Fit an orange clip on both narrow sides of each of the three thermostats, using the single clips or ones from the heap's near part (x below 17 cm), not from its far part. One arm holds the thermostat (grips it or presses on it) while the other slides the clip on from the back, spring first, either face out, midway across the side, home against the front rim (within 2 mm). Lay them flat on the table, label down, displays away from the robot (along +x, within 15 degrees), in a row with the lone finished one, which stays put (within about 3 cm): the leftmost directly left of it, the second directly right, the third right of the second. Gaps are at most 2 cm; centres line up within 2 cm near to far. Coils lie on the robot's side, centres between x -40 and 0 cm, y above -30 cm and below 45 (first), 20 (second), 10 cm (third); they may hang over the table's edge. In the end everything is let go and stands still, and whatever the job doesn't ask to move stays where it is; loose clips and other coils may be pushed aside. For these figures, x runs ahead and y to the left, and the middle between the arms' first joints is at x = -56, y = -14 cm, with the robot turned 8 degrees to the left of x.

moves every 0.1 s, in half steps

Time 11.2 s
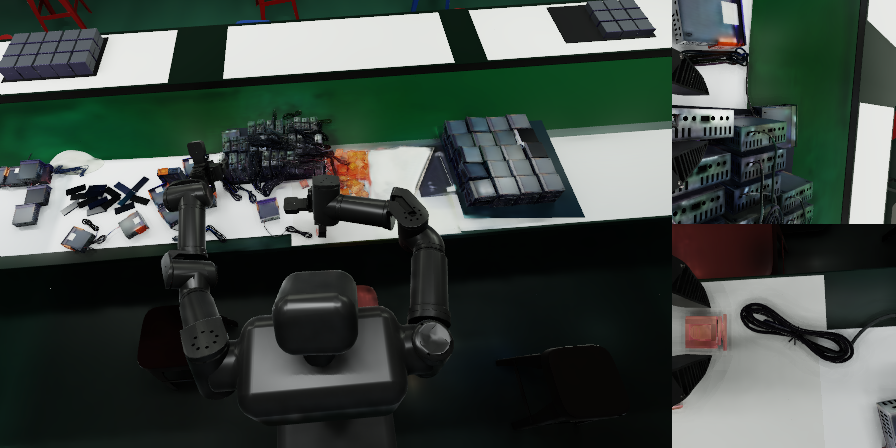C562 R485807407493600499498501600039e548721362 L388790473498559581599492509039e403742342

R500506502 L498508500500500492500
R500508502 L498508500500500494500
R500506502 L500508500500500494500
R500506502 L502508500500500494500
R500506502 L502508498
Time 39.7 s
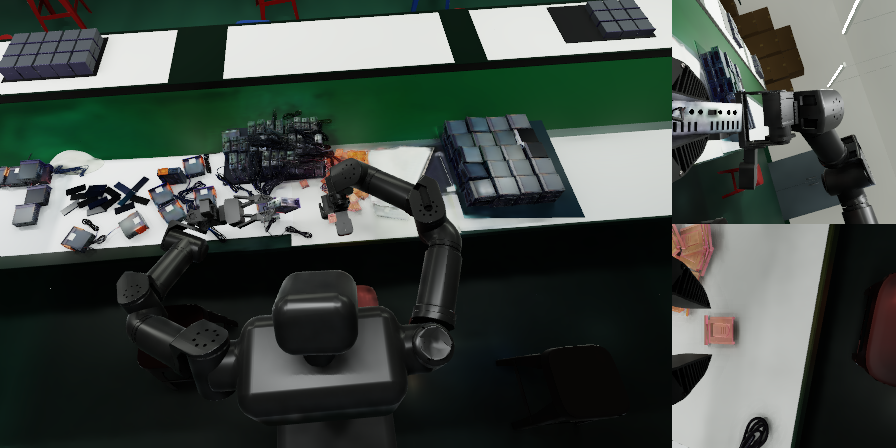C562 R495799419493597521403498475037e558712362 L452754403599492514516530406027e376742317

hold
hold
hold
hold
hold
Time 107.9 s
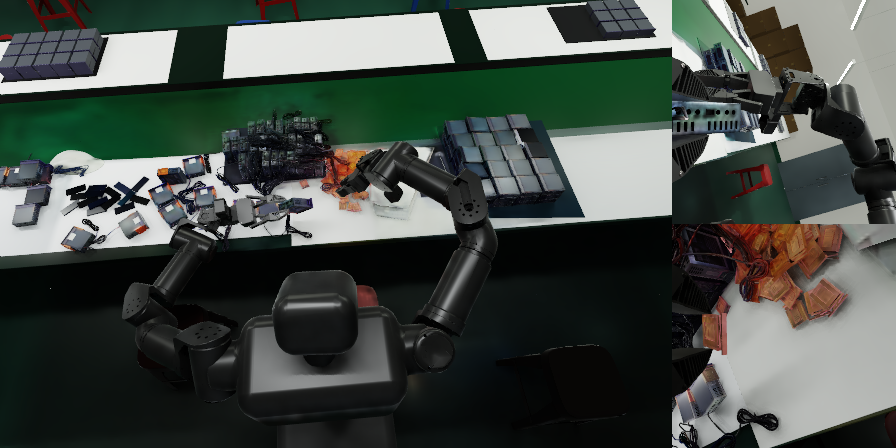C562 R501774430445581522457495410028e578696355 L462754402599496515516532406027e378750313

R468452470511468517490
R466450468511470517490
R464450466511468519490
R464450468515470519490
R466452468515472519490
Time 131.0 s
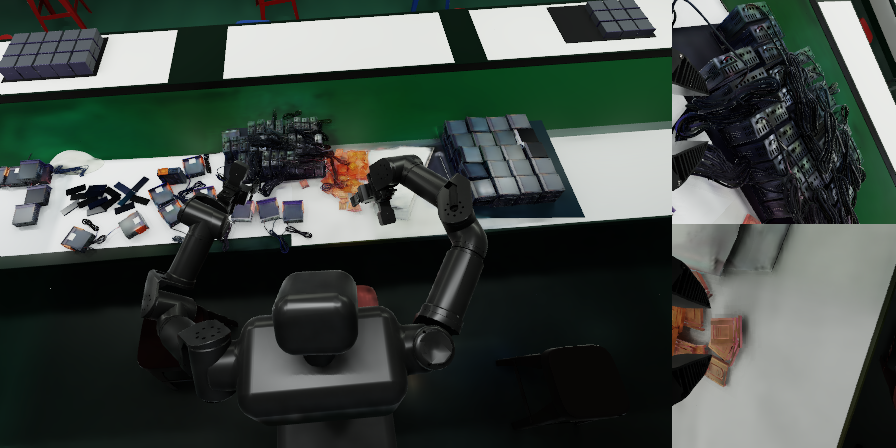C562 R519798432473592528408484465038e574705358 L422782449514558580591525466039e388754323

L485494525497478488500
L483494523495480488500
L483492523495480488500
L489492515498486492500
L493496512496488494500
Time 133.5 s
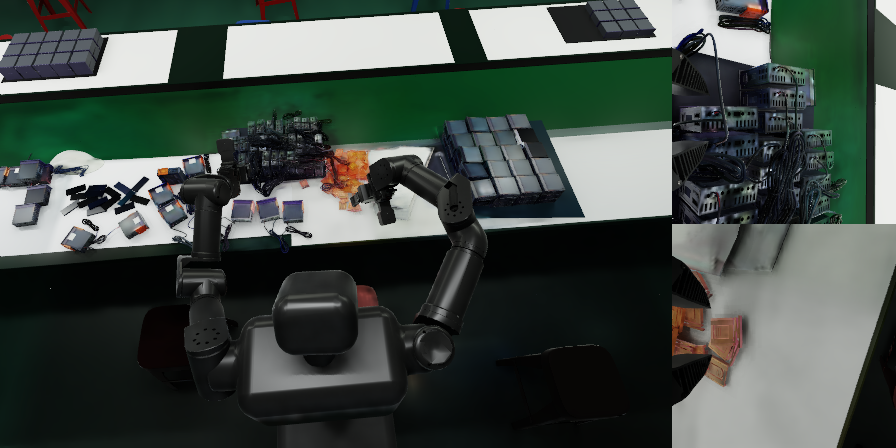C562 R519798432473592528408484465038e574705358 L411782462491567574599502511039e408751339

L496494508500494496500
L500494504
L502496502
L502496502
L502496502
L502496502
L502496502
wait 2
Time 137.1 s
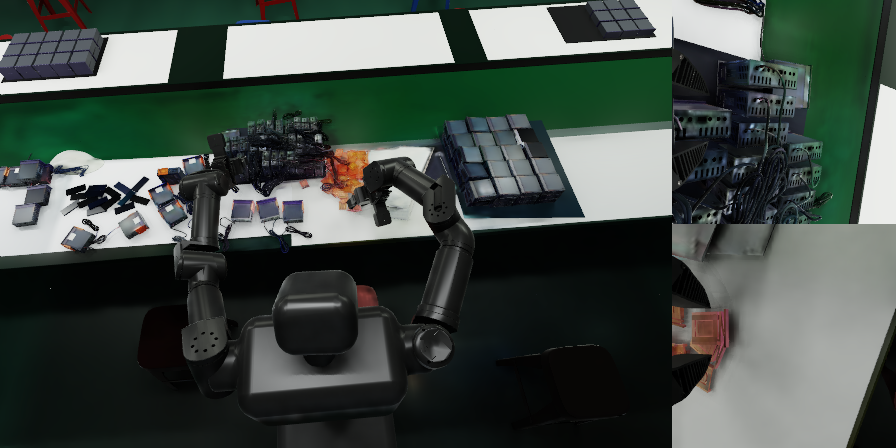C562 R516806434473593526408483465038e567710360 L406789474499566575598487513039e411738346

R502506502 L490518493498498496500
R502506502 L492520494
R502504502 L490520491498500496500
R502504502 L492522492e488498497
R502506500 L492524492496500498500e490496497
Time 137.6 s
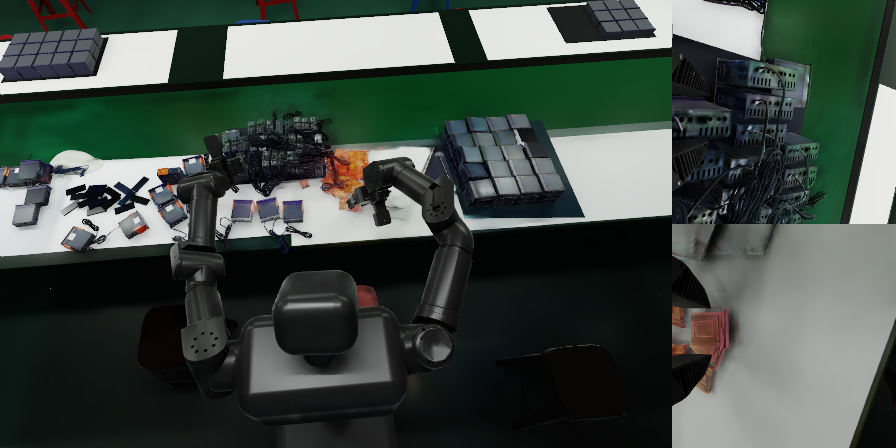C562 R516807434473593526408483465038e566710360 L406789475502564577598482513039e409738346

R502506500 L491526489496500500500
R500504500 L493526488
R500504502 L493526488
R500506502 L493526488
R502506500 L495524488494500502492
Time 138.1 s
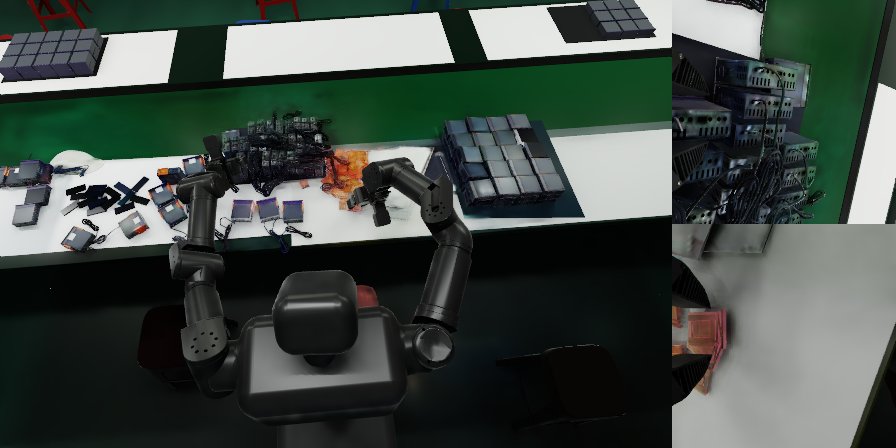C562 R516808434474593526408483465038e566711360 L406789475503564577597481512038e409738346

R502504500 L499524490494500504492
L499524490494498504493
L499526488494498504493
L499526488494500502495
R500502502498500500462 L497526488494500502468
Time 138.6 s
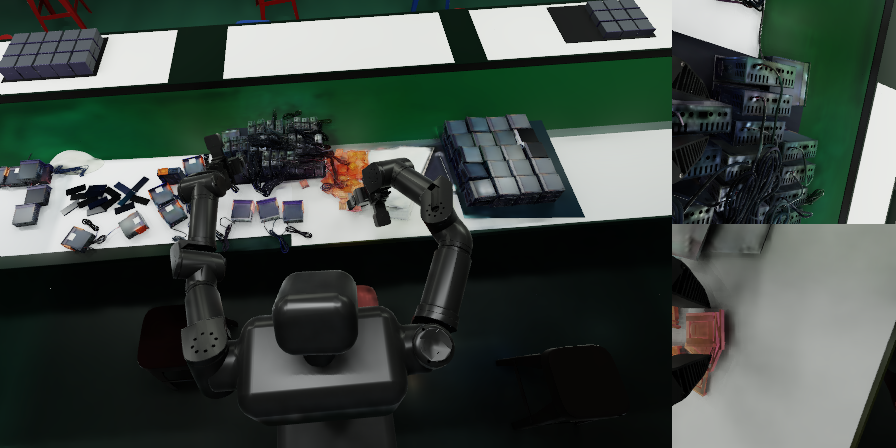C562 R516808434474593525408483465032e566711360 L407789476502564577597481513028e410737346

R500500502498500500462 L497526486494500502470
R502500500500500498473 L495528486494500504473
R502500498500500498473 L495528486494500502473
R500500498498500500473 L495528486494500502473
L495528486494500502490
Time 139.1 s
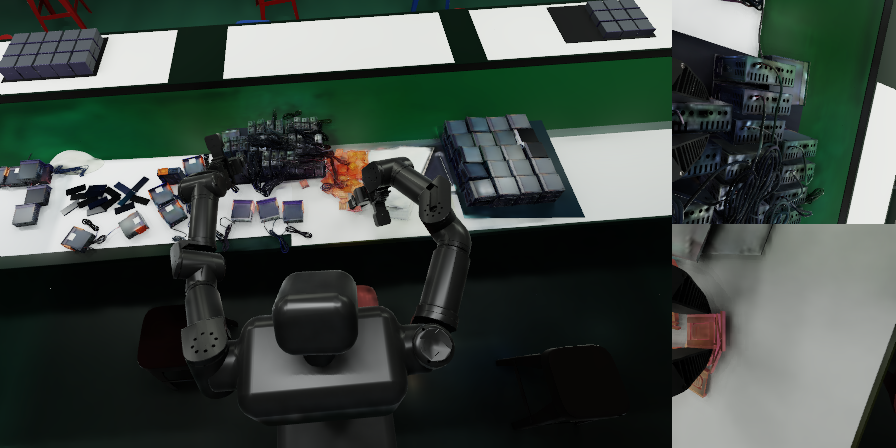C562 R516808434474593525408484465027e565711361 L407789476502564577597481513027e410738346

L495528486494500502490
L495528486494500502490
L495528486494500502490
L495528486494500502490
L495528486494500502490
L495528486494500502490
L495528486494500502490
L496516494496500502490
L500504500500500500490
L496504498500500500514
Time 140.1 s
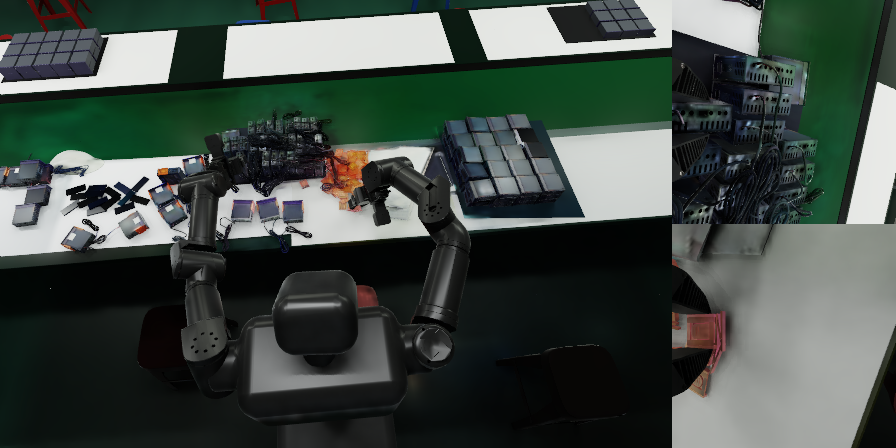C562 R516808434474593525408484465027e565711361 L407789476502563577597481513027e410737346

L492504496500500500510
L492504496498500500508
L496502498
hold
hold
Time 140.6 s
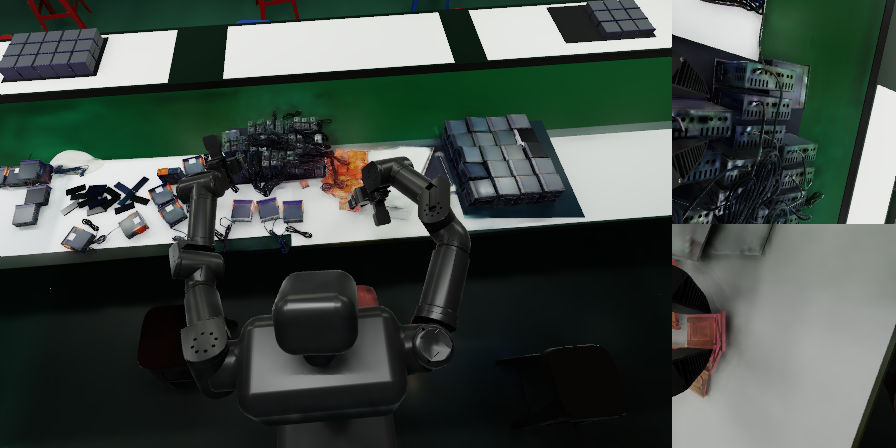C562 R516808434474593525408484465027e565711361 L405789475502564577597481513036e409737346

L502504498
L502504498
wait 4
L498504500500500508500
L498504502499500516500
L496508502497500516500
L496512500497498512500
L492514498498498508500
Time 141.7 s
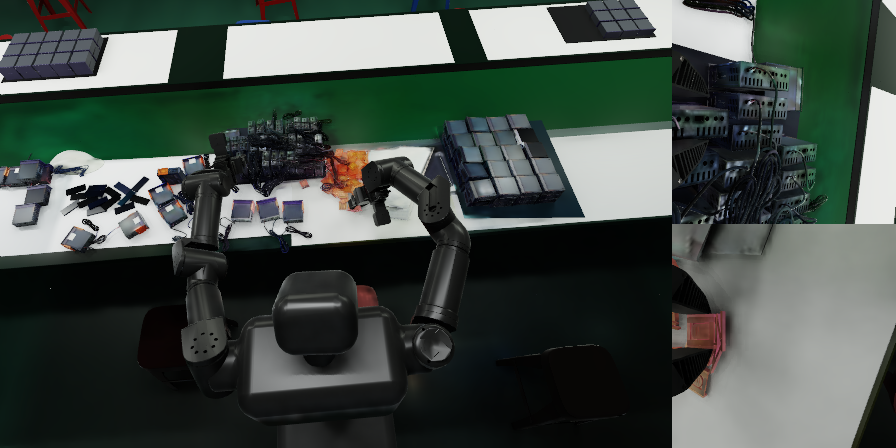C562 R516808434474593525408484465027e565711361 L405788476496564577599491513036e411737347

L492518496498498500500
L492522494498498496500
L490526491496498494500
L491526489496500496500
L491528489
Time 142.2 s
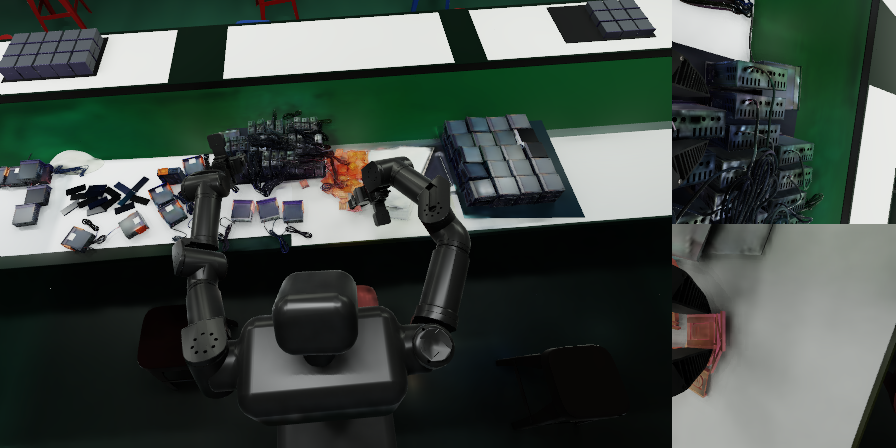C562 R516808434474593525408484465027e565711361 L405789477498562578599488512037e411737347

L493532490496498498500
L493532488
L493530486494498500500
L495530486494498500493
L497530486494498502493
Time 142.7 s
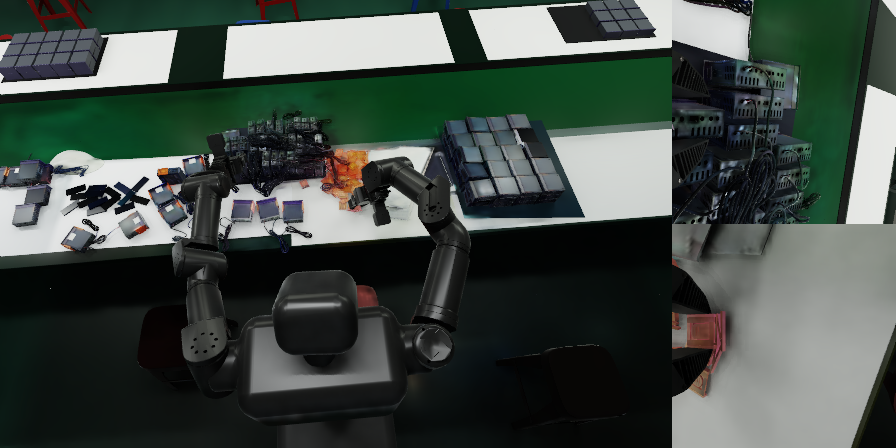C562 R516808434474593525408484465027e565711361 L405789478498562579598487512036e411737347

L497530486492498502492
L497530486492498502494
L495530486492498502468
L493530486494500502470
L489532483492498502480
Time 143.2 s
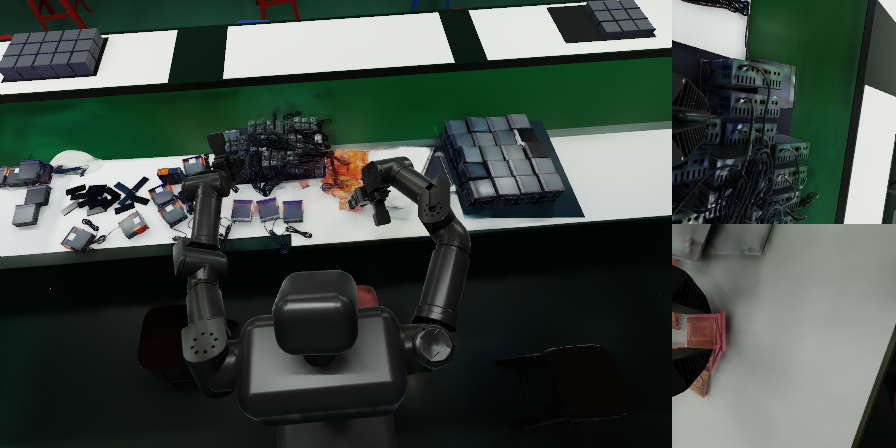C562 R516808434474593525408484465027e565711361 L405788478497561579598488513005e411737347

L495536482492500500493
L499536484492500500500
L499536484492500500500
L499538482492500500500
L495538482492498500500
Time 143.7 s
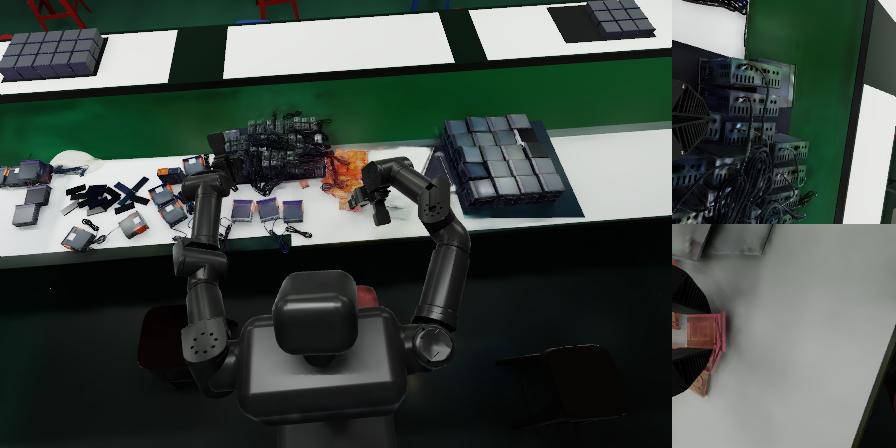C562 R516808434474593525408484465027e565711361 L406787478498561579598487512000e411737347

L495538482492498500500
L495538482492498502500
L495538482492500502500
L493538482490500499500
L493538482490498499500
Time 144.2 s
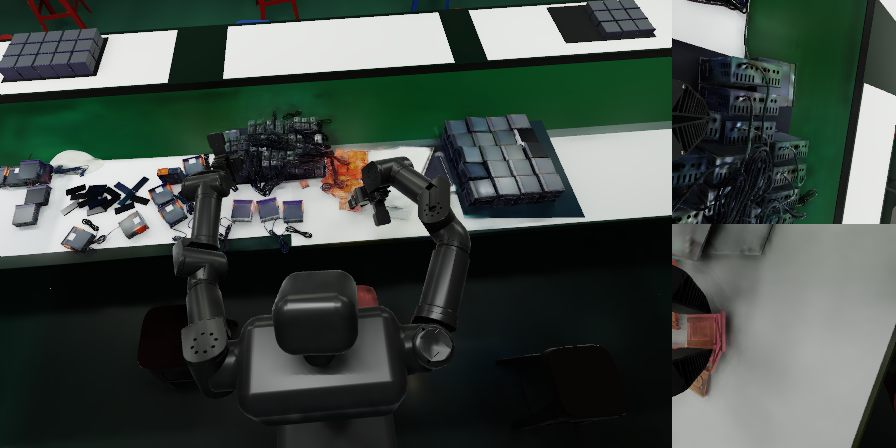C562 R516808434474593525408484465027e565711361 L406787478498561579598487512000e411737347

L493538482492498502500
L493538482492498502500
L493538482492500502500
L493538482492500500500
L493538482492498500500
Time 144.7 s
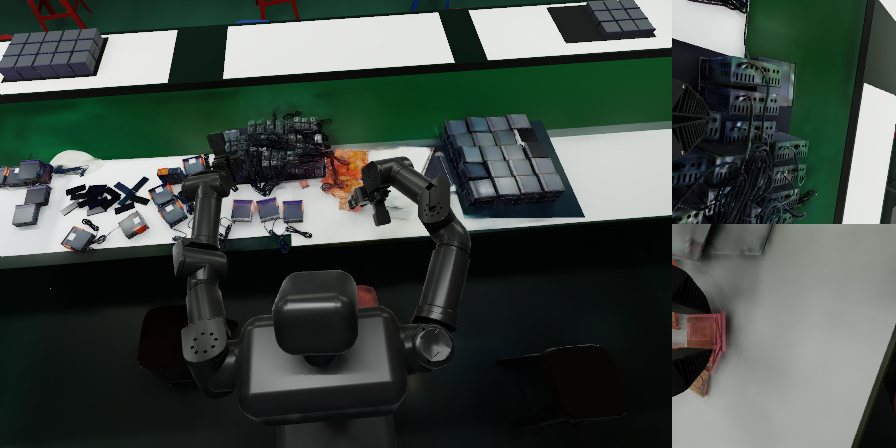C562 R516808434474593525408484465027e565711361 L406787478498561579598487512000e411737347

L493538482490498501500
L493538482490498501500
L493538482492498502500
L493538482492500502500
L493538482492500500500
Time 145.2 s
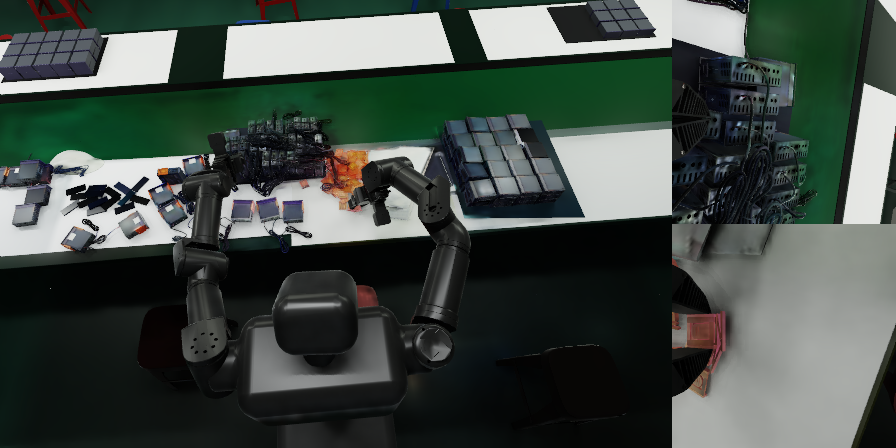C562 R516808434474593525408484465027e565711361 L406787478498561579598487512000e411737347

L491538481492498500500
L491538481492498502500
L491538481492498502500
L493538482490498499500
L493538482490498499500
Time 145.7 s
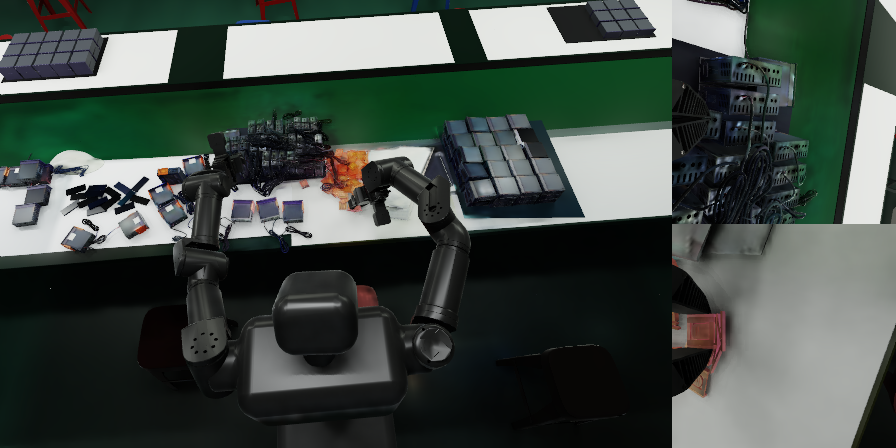C562 R516808434474593525408484465027e565711361 L406787478498561579598487512000e411737347

L491538481492498502500
L493538482492498502500
L493538482492500500500
L491538481492500500500
L491538481492498502500
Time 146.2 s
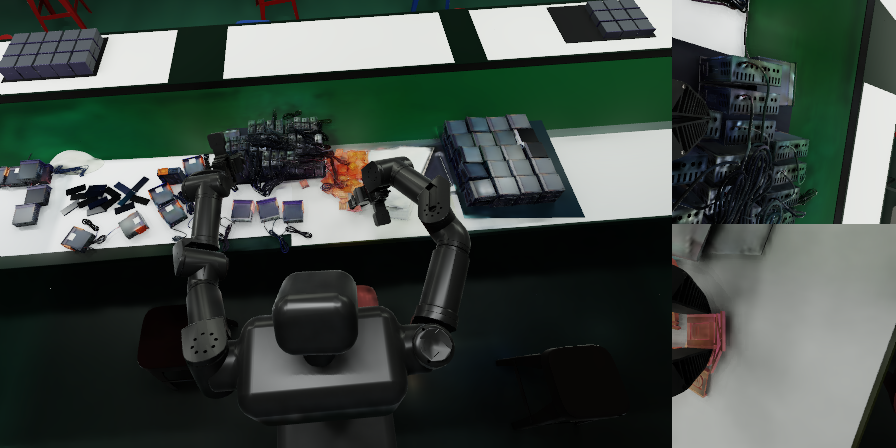C562 R516808434474593525408484465027e565711361 L406787478498561579598487512000e411737347

L491538481492498502500
L493538482490498501500
L493538482490498499500
L491538481492498500500
L491538481492498502500
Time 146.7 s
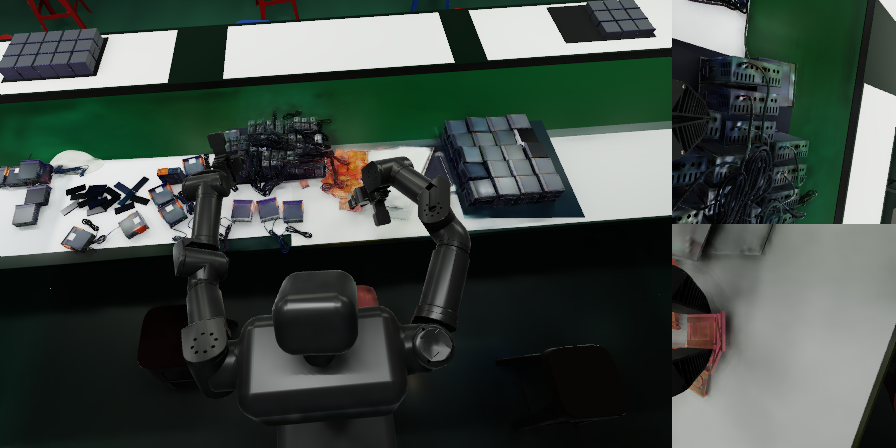C562 R516808434474593525408484465027e565711361 L406787478498561579598487512000e411737347

L493538482492498502500
L493538482492498500500
L493538482492500500500
L491538481492500500500
L491538481490498501500
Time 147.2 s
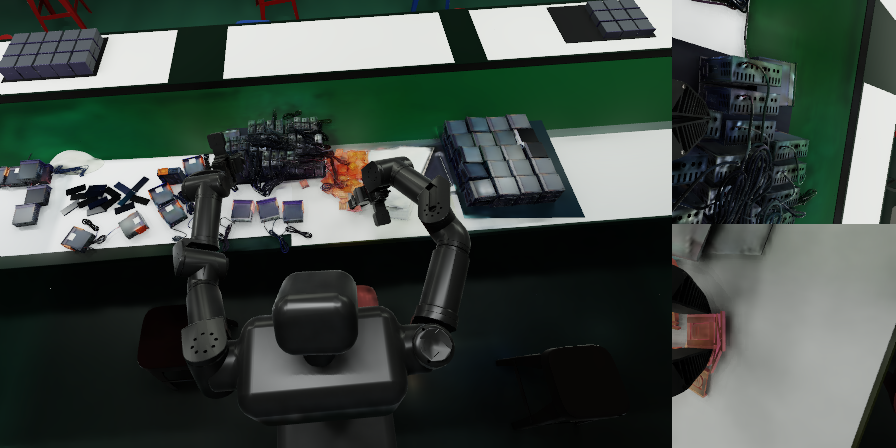C562 R516808434474593525408484465027e565711361 L406787478499561579598487512000e411737347

L491538481490498501500
L491538481492498502500
L491538481492498502500
L493538482492498502500
L491538481492498502500
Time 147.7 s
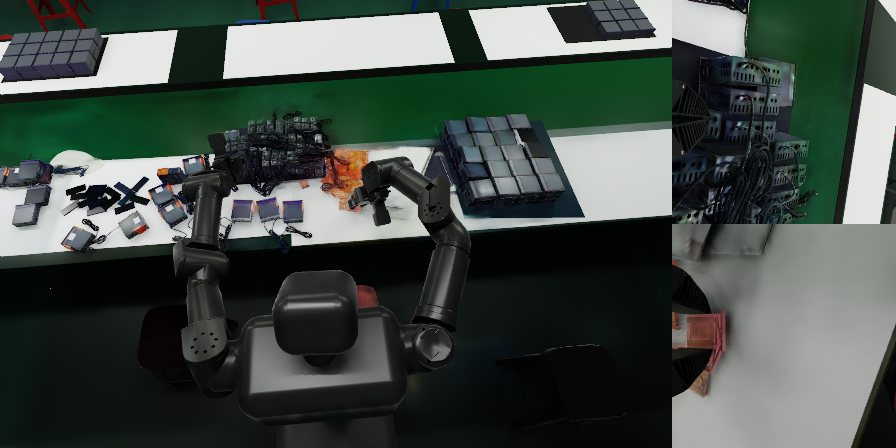C562 R516808434474593525408484465027e565711361 L406787478498561579598487512000e411737347

L491538481492498500500
L491538481492500500500
L491538481492500502500
L491538481490498501500
L491538483490498501500
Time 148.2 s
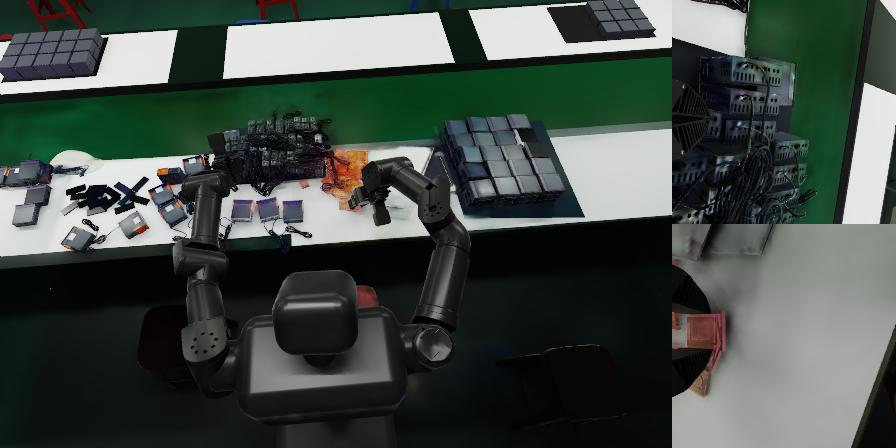C562 R516808434474593525408484465027e565711361 L406787478498561579598487512000e411737347

L491538481492498502500
L491538481492498502500
L491538481492498502500
L491538481492498500500
L491538481492498500500
L493532484492498500500
L493528486494498502500
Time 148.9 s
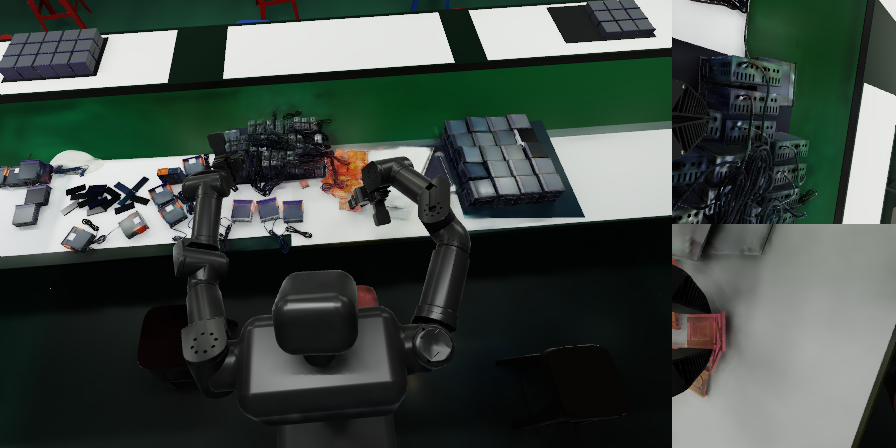C562 R516808434474593525408484465027e565711361 L406787478498561579598487512000e411737347

L495518490496500500500
L496510496
L496500496498500500500
L496490496
L496482492500498500514
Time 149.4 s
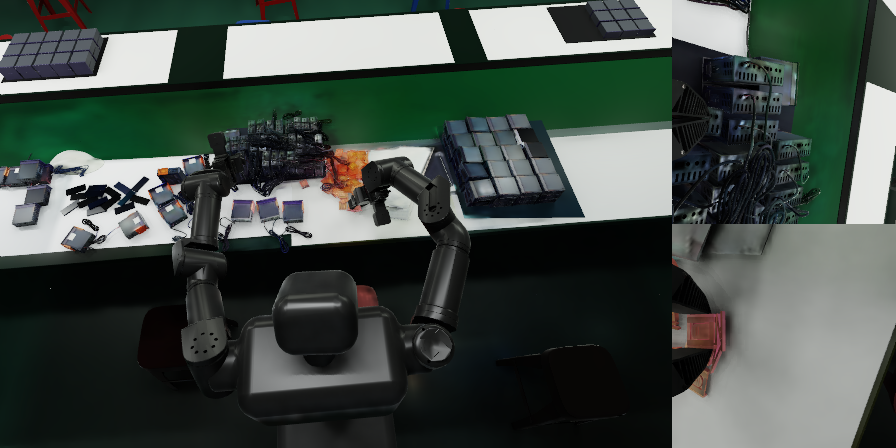C562 R516808434474593525408484465027e565711361 L406787478499562579599488512000e411737347

L496474492502498502508
L499476488502500504511
L501488482500500504507
L499494486500498502505
L501494488502498502511
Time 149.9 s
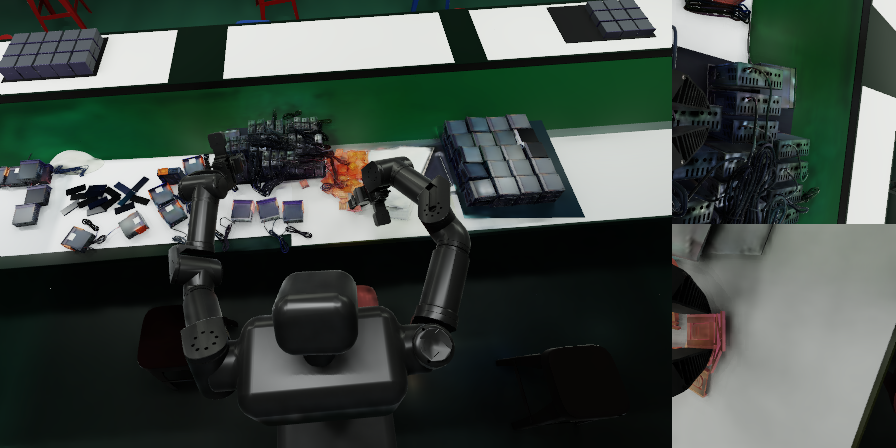C562 R516808434474593525408484465027e565711361 L406783474495562579599491513014e407741343

L501492486502500504509
L499496486500500504506
L498496492
L498496492500500502509
L499494490500498502509
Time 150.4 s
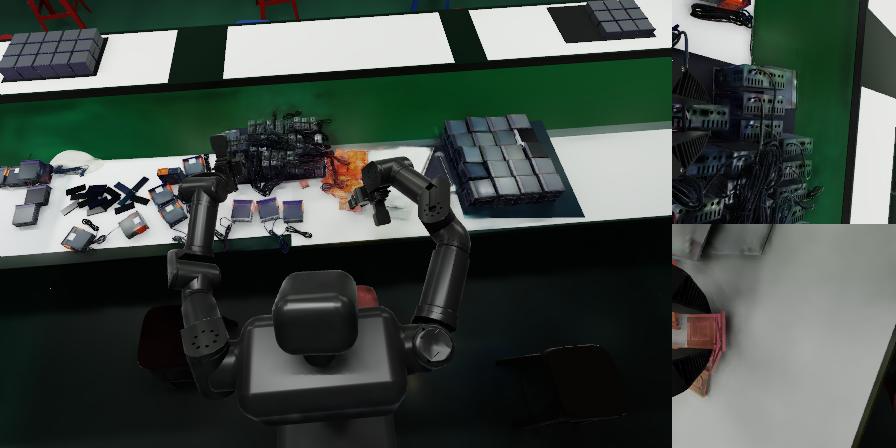C562 R516808434474593525408484465027e565711361 L407783471493562578599495513025e405744341

L499494490500498502507
L501496490
L496496492
L496496492500500502509
L498494492500500504509
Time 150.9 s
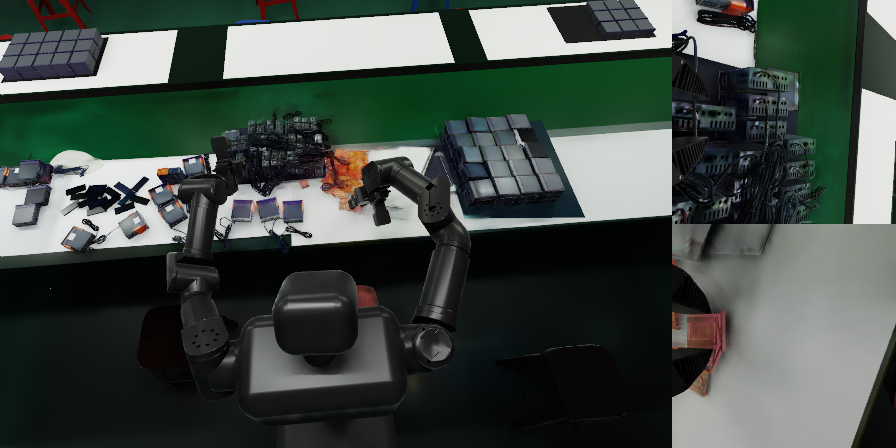C562 R516808434474593525408484465027e565711361 L407782468492562578599497513034e404746340

L498494492500498502506
L498496492
L499496490502500502500
L498496492
L498498494
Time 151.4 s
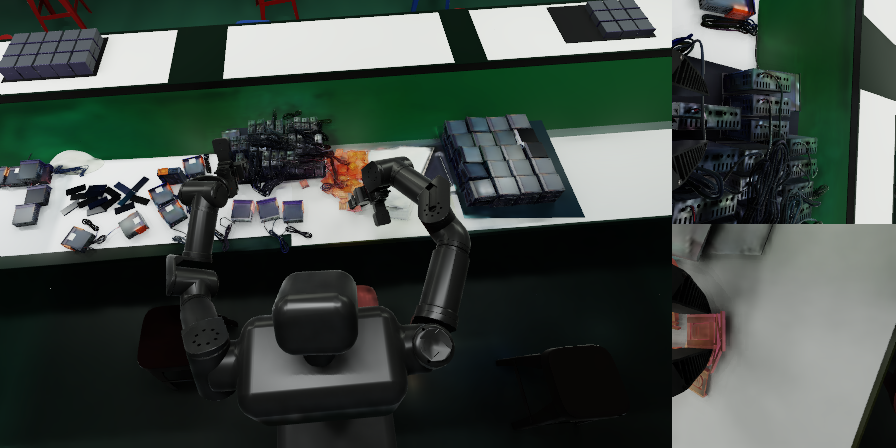C562 R516808434474593525408484465027e565711361 L408782466491561578599499513038e403748338

L496496492500498502500
L496496492
L500496496
L496496500
L496498500
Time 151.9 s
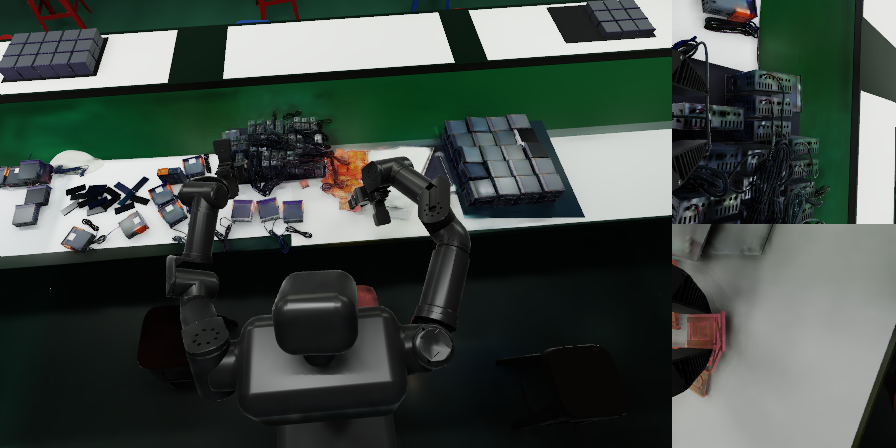C562 R516808434474593525408484465027e565711361 L408781465490562578599500513038e403749338

L496498500
L496498500
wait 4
L500502506496502500500
L499504510492504500500
L499504518492506500500
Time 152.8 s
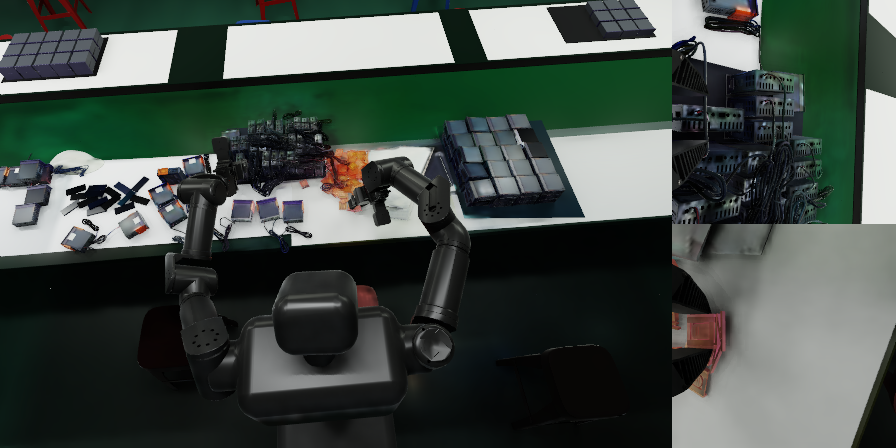C562 R516808434474593525408484465027e565711361 L407782466492564576599499511038e403746340

L499508522490508499500
L497510524494504502500
L497504526
L499510522
L497508520
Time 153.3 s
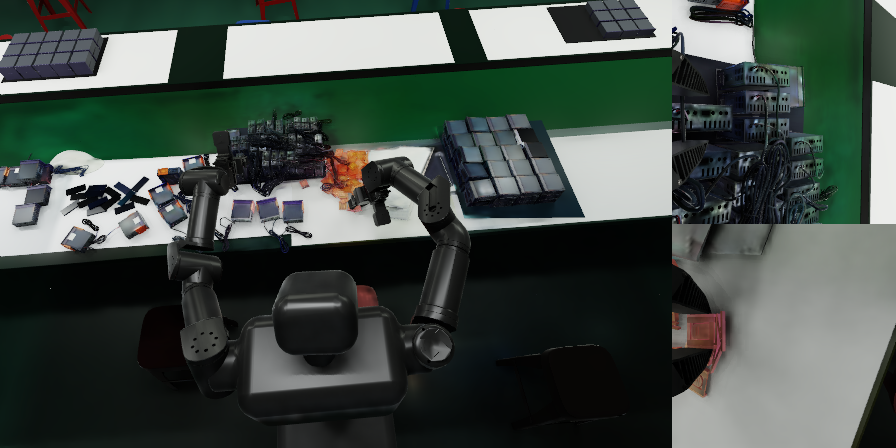C562 R516808434474593525408484465027e565711361 L407784472494567574600500509038e407738345

L497506512
L500506508
L500512508
L502516506
L500516502
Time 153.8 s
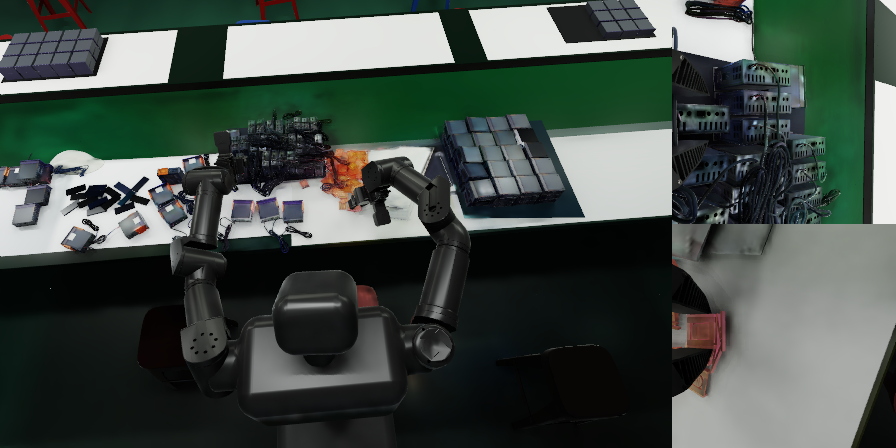C562 R516808434474593525408484465027e565711361 L406787474494567574600500509038e410736347

L500508500
L500510500
L498514500
L498512500
L496510500
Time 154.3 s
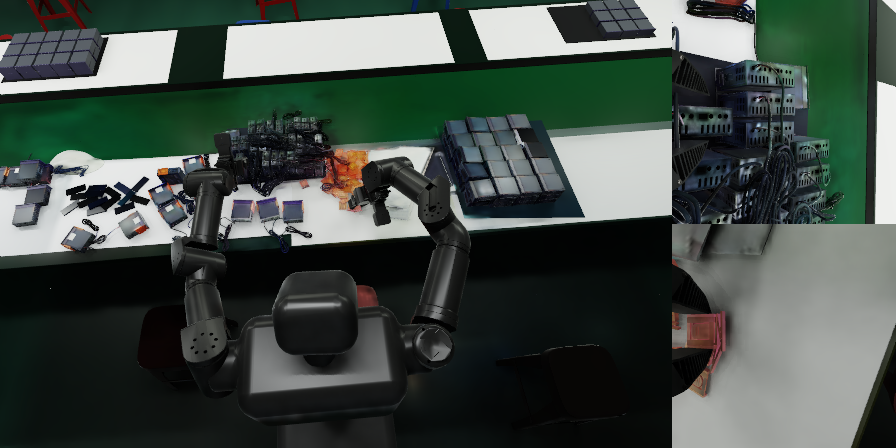C562 R516808434474593525408484465027e565711361 L406789474494567574600500509038e410737347

L496510500498500498500
L494510500
L496504500
L498504500500502498500
L496508500
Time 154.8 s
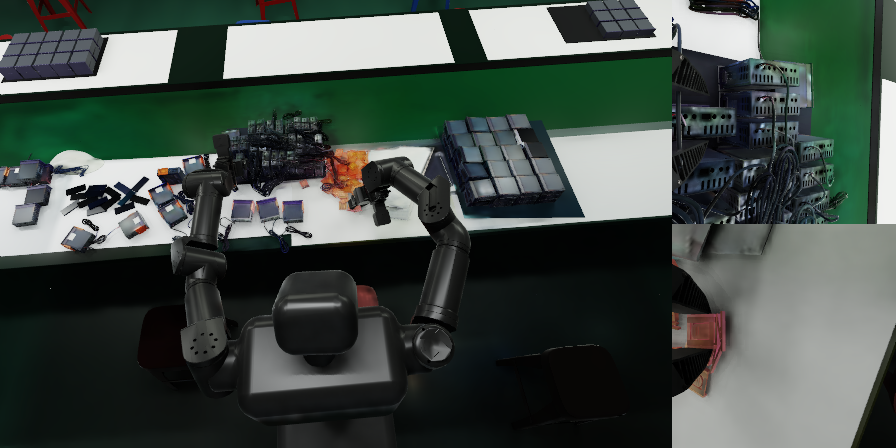C562 R516808434474593525408484465027e565711361 L406791474496567574600497508038e411736347

L492510500500500498500
L494508500500498498500
L496508500
L498512500500500498500
L500508498
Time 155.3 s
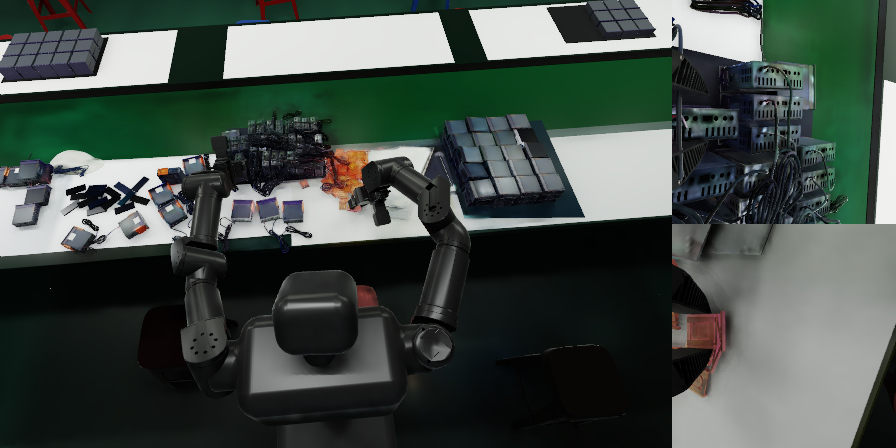C562 R516808434474593525408484465027e565711361 L405793474497567574600495509038e411736347

L498506498
L502504498500500500493
L504502500500500500493
L504500500500500500491
L504500500500500500494
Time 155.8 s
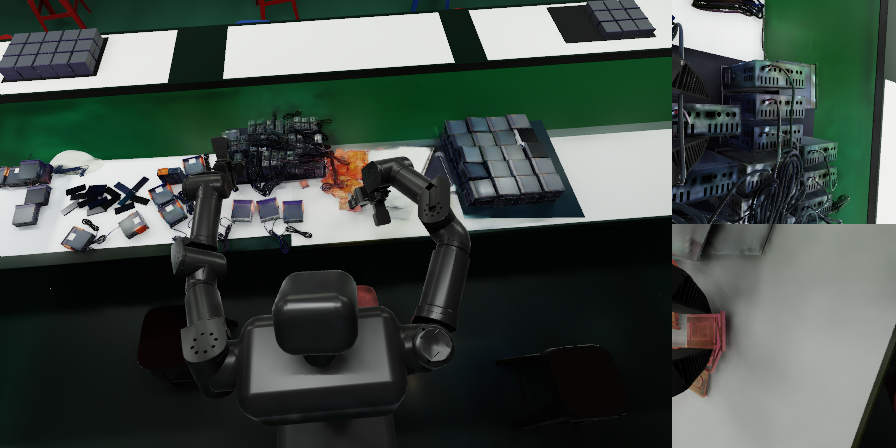C562 R516808434474593525408484465027e565711361 L405793474497567574600495509030e411737347

L504500500500500500469
L504502500500500500471
L502502500498500500473
L502502500498500500473
L502502498500500500473
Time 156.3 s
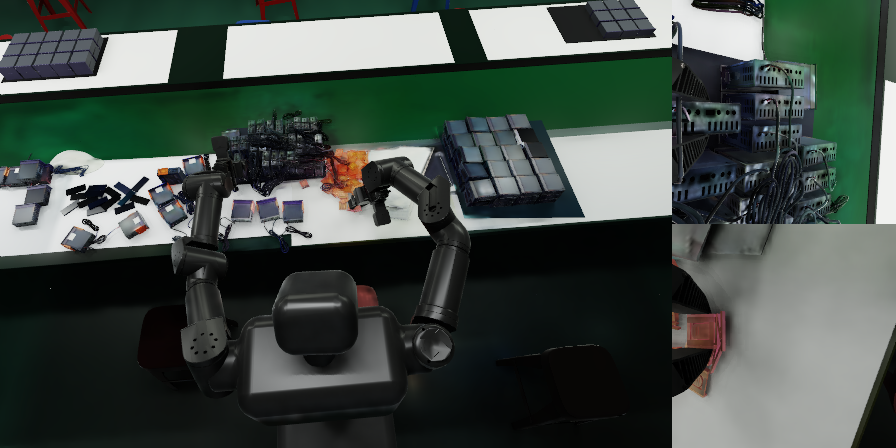C562 R516808434474593525408484465027e565711361 L405793474497567574599495509027e411736347

hold
hold
hold
hold
L500492498
L500484496
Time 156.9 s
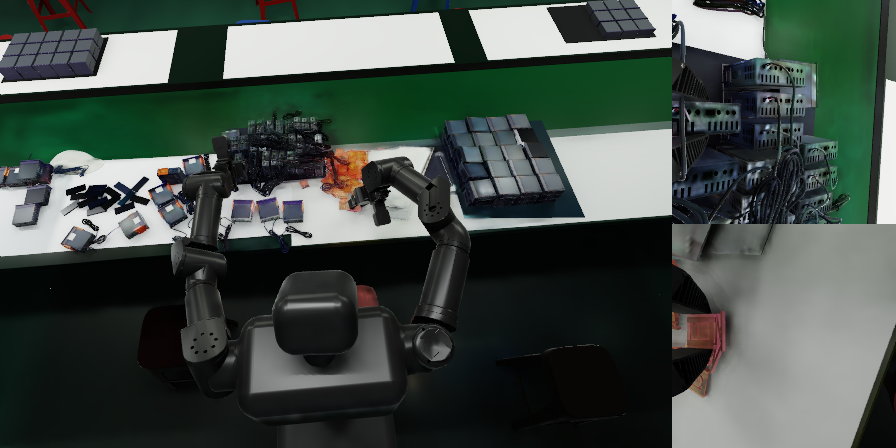C562 R516808434474593525408484465027e565711361 L406793473497567574599495509027e410737346

L498474496
L498464498504500502490
L500460498
L502462496
L500466498506500500490
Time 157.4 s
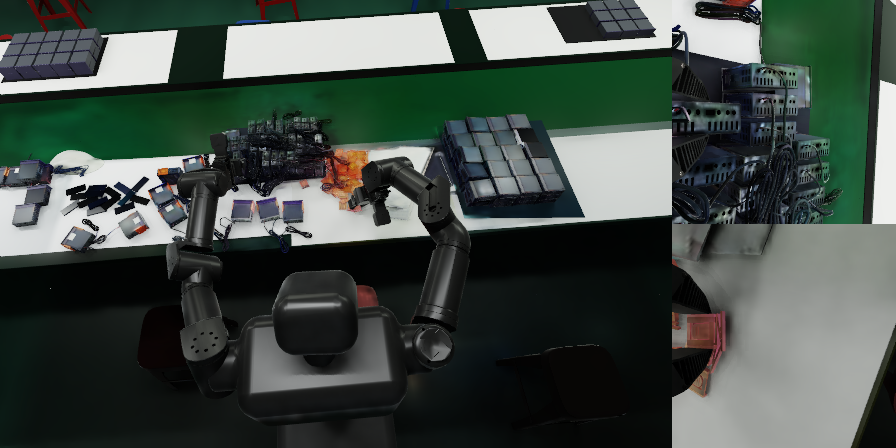C562 R516808434474593525408484465027e565711361 L406786472496567574600496509027e407738344

L498466498508500502490
L500468494506500502490
L502464494
L500462494506500500490
L498462494508500502490
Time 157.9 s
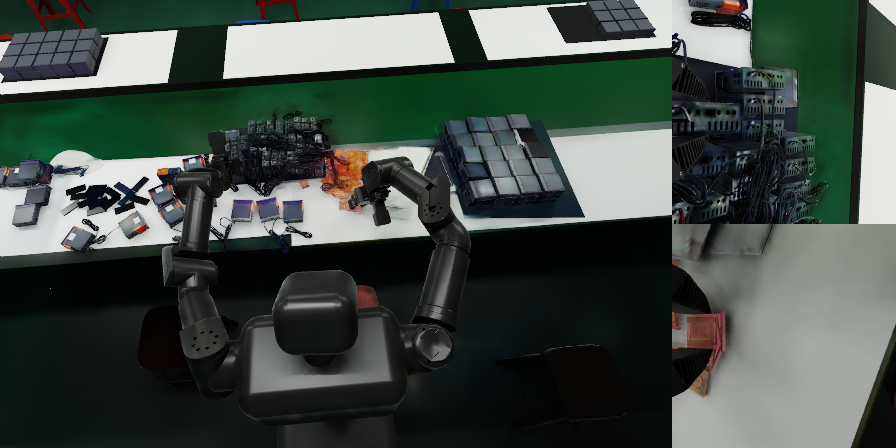C562 R516808434474593525408484465027e565711361 L406779469495564576600497509027e403741342

L498464494506500502490
L502464494506500502490
L500472498
L500474498
L498470494506500500490
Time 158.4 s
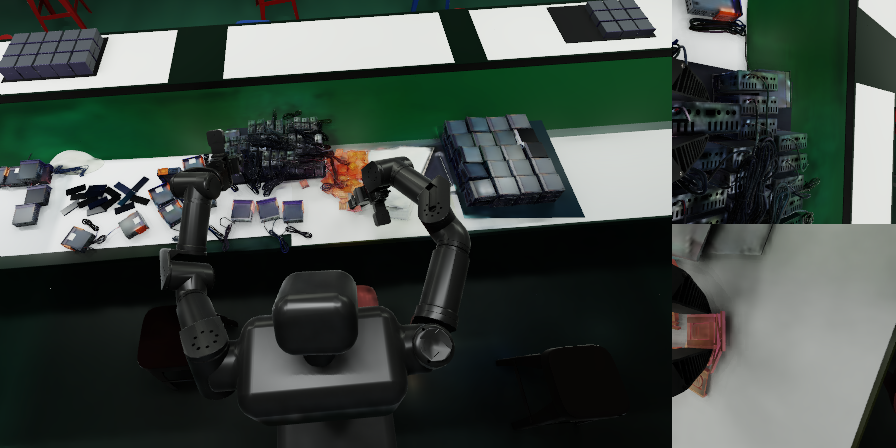C562 R516808434474593525408484465027e565711361 L406774467495563578600498508027e401742340

L498460494508500500490
L498464492506500502490
L500462494506500502490
L500462494508500502490
L498462492508498502490
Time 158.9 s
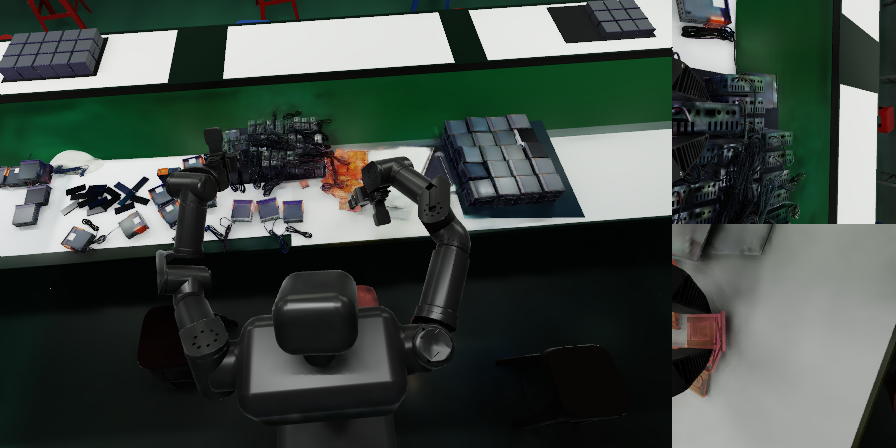C562 R516808434474593525408484465027e565711361 L407767465494559580600499508027e399743338

L498476496
R500498500 L502474496508500498490
R500496500 L507470490510500497490
R500494500 L507464490512500497490
R500492500 L504468492512500499490
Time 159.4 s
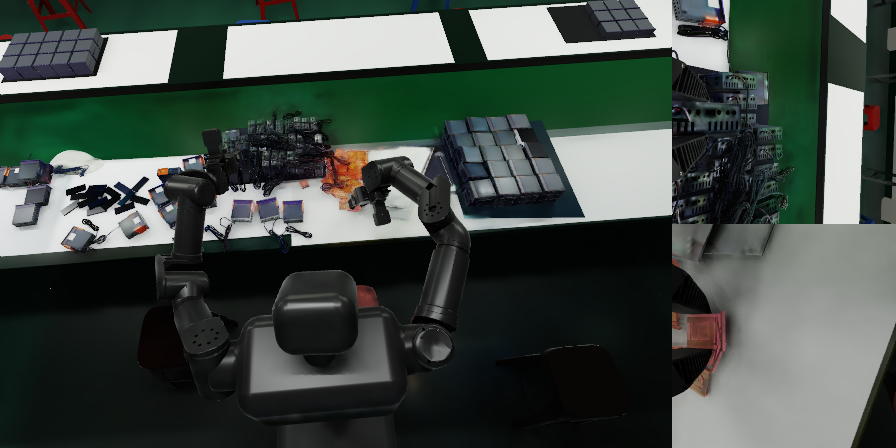C562 R516807434474593525408484465027e565710361 L408761463495555584600497508027e397747335

R500484498 L508476492514500495490
R500474496 L515486491517502491490
R502472498 L513492491514502493490
R500472498502498500490 L511492491514500493490
R498472496 L512488493515500491490
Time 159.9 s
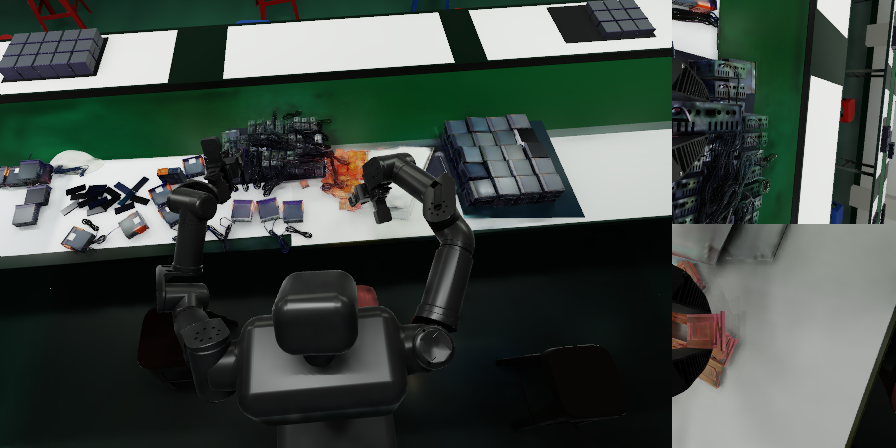C562 R516803434475593525408484465027e567708360 L411760461498545589599491507027e396753330

R496470494 L512492493515502491490
R498476496 L508490494510500493490
R496476496506494500490 L510492493511500491490
R494472494510490501490 L517486491517500487490
R494476494508492500490 L517492491513500489490
